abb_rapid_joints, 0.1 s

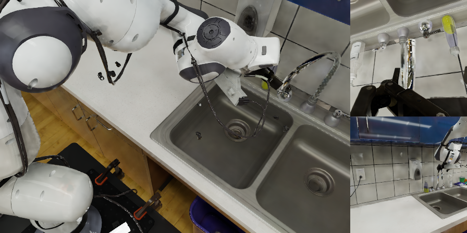R joints 30 13 -42 -127 41 180 -30, 661 -207 486, 65 -25 -72, 36 93 0, 87. Camera 37 -351 1098, 44 36 -83, 63 -78 0
MoveAbsJ [29.7,13.3,-41.9,-127.2,41.2,180.3,-30.5], vmax, fine, tool0;
g_MoveTo 87.1;

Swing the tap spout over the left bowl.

MoveAbsJ [29.8,12.8,-41.8,-127.6,41.2,181.7,-30.8], vmax, fine, tool0;
g_MoveTo 87.6;
